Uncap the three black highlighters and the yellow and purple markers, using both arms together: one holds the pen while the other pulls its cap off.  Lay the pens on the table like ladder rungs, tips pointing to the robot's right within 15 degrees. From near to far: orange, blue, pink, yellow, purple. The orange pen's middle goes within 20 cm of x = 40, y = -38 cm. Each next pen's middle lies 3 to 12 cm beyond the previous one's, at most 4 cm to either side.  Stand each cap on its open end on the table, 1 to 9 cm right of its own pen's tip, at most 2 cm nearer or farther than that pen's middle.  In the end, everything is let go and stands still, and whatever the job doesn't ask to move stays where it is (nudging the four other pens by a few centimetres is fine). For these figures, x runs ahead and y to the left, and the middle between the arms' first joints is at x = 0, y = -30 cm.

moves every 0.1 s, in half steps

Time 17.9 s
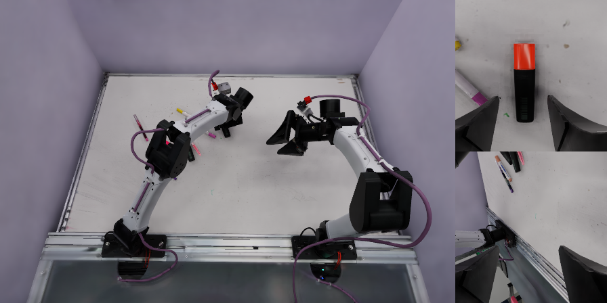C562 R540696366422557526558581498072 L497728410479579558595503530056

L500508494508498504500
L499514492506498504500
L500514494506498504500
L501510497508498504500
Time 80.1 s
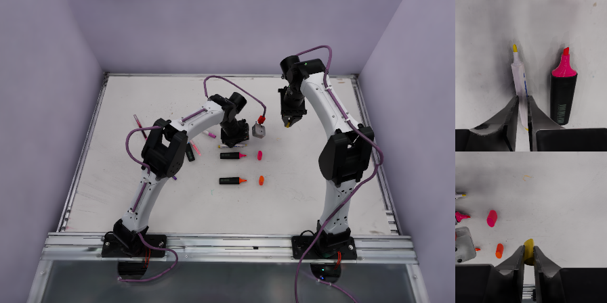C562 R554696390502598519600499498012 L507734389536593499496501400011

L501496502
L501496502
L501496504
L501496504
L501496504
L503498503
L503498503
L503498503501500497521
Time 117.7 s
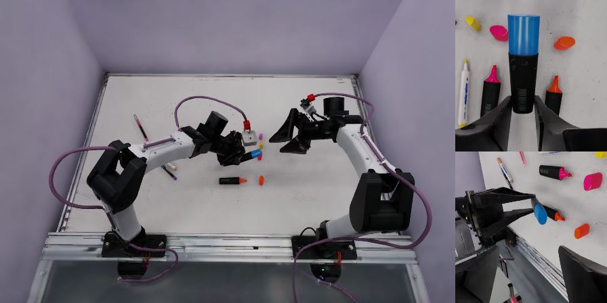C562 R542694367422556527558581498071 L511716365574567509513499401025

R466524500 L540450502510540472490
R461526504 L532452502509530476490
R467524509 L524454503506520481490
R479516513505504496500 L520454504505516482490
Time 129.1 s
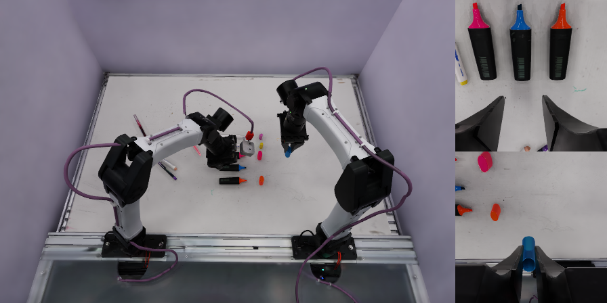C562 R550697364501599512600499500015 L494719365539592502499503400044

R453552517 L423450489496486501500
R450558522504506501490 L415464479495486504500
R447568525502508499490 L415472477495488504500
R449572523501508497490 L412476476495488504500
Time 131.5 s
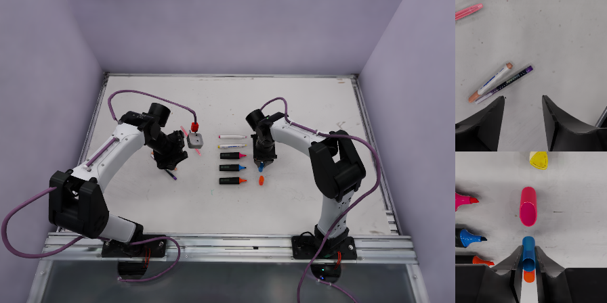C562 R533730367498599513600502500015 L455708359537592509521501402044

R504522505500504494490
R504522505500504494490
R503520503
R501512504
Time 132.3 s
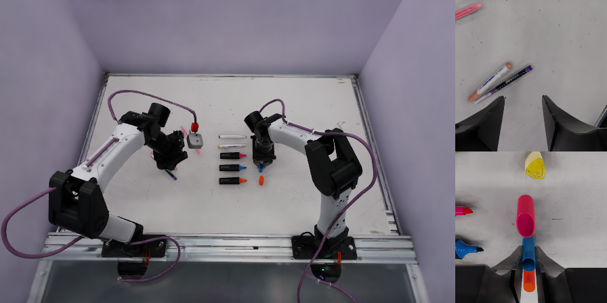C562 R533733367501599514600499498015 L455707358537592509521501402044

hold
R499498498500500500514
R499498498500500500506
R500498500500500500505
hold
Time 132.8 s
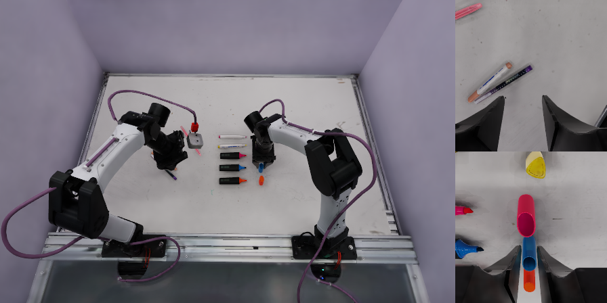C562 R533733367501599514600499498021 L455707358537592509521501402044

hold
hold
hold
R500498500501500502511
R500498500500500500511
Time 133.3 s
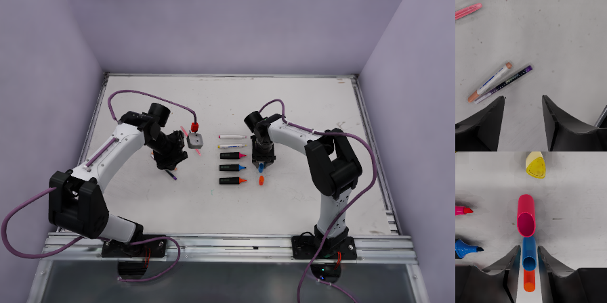C562 R533733367502599514600499498026 L455707358537592509521501402044

R500498500500500500509
hold
hold
hold
R500496500500500500515
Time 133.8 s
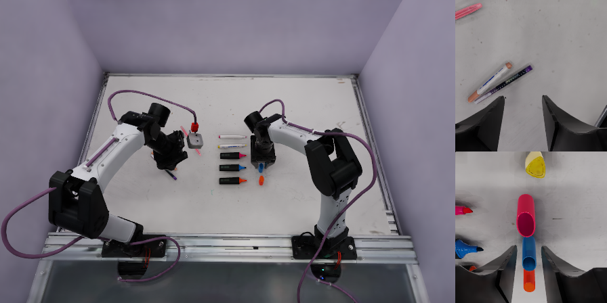C562 R533733367502599514600499498033 L455707358537592509521501402044

R500492500501500502515
R500476500501500502511
R499460503
R499436503
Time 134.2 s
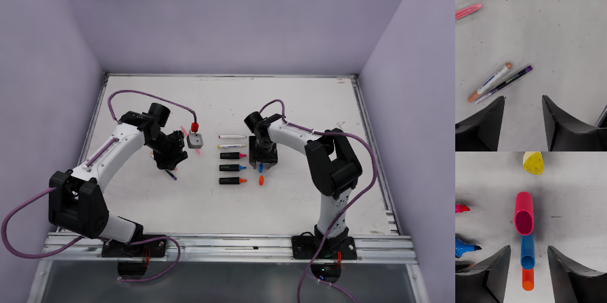C562 R533732366502599512600498498046 L455707358537592509521501402044

R496412508
R496378508514500504524
R501356502520500504524
R509350489528500501518
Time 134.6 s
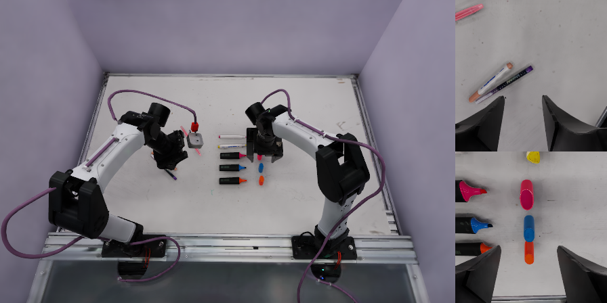C562 R533718367501598518600500498069 L455707359538592509521501402044

R511350482534500500500
R514362479537500497500
R517370480539502496500
R520380483541502495500
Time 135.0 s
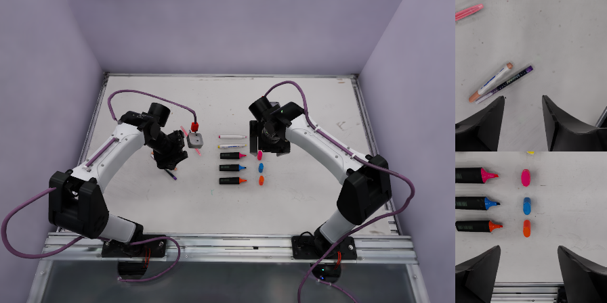C562 R534698363500594534600500500069 L455707359538592509521501402044

R520384485541504497500
R521390487544504498500
R519392488544504498500
R518400490544504498500
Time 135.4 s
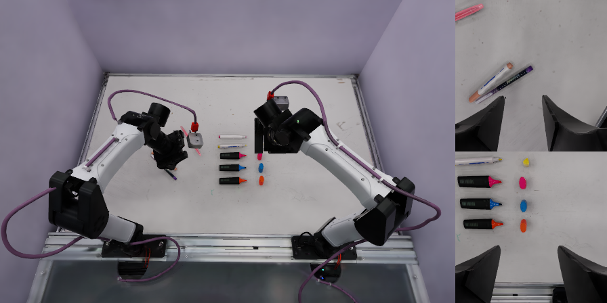C562 R536684358501586551600499500069 L455707359538592509521501402044

R518406492544504498500
R516412499542506499500
R516416503538506500500
R511438507527506500500
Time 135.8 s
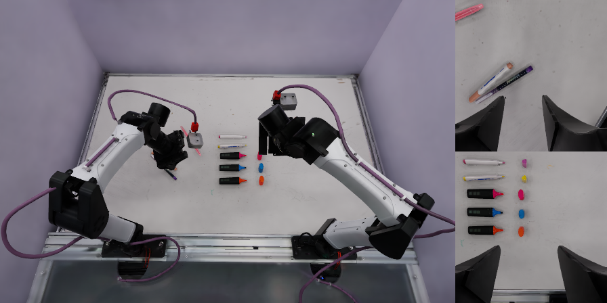C562 R538673356501576565600498501069 L455707359538592509521501402044

R508456510517506501500
R504470511511506501500
R503476510509504501500
R501478510509504503500
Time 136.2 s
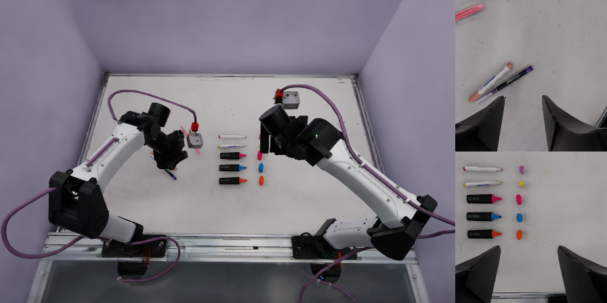C562 R539671356503574567600497499069 L455707359538592509521501402044

R499480509508504504500
R499480509508502504500
R496484508506502504500
R497492505
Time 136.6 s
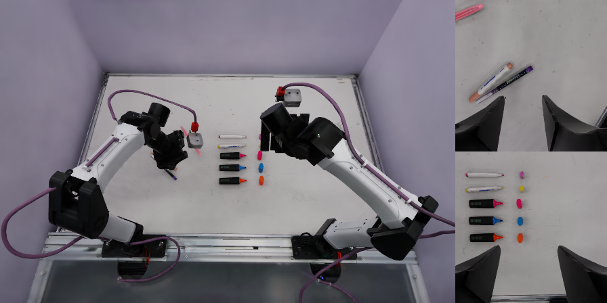C562 R539669357503573569600498498069 L455707359538592509521501402044

R497498503
hold
hold
hold
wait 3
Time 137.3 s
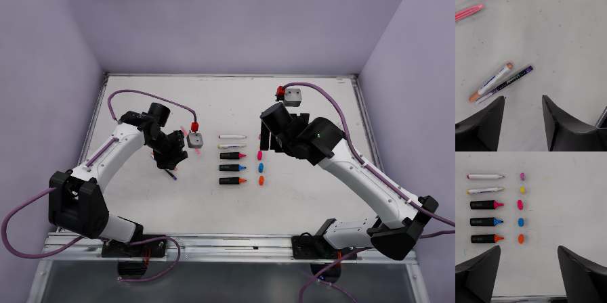C562 R539669357503572569600499498069 L455707359538592509521501402044

hold
hold
hold
hold
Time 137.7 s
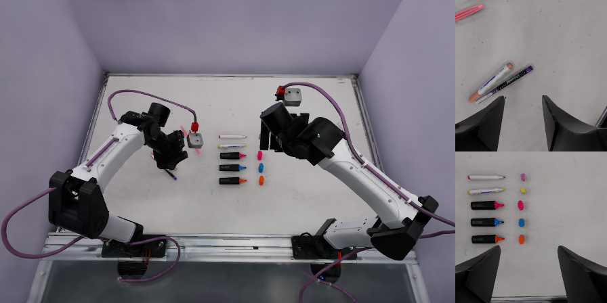C562 R539669357502572569600499498069 L455707359538592509521501402044

hold
hold
hold
hold
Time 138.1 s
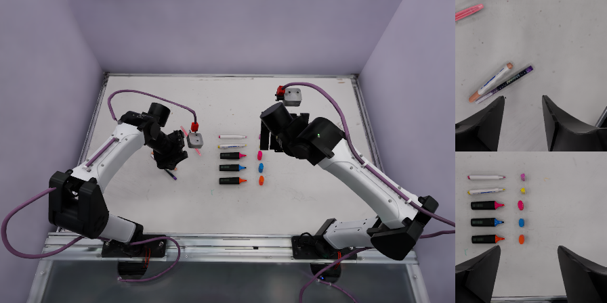C562 R539669357502572569600499498069 L455707359538592509521501402044

done
